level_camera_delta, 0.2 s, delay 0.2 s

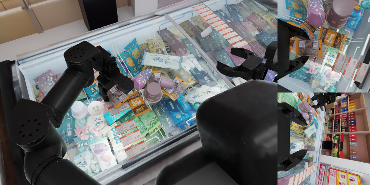R 334 585 523, -65 26 71, 74 0 67, 94. L -111 745 433, 3 100 -4, -69 -1 -73, 66. Camera 757, 0 86 51, 100 0 0

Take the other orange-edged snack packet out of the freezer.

L503504503500500500493
